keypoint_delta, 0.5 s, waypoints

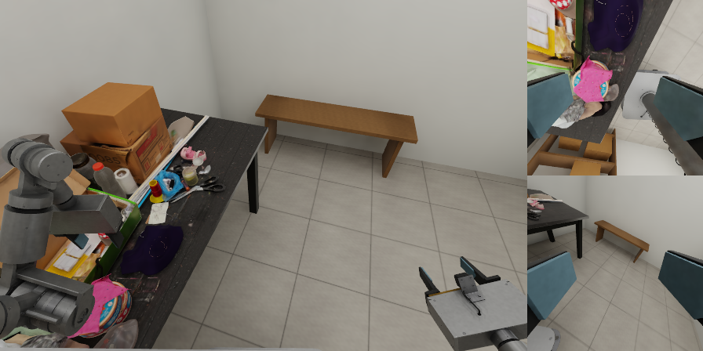R 408 554 251, 0 35 94, 94 -32 12, 82. L -408 557 329, 1 100 -1, 100 -1 2, 82. Base. Camera 859, 0 70 71, 100 0 0

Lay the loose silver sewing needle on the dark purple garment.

R500500500500500500500500500 L500500500 B525495472
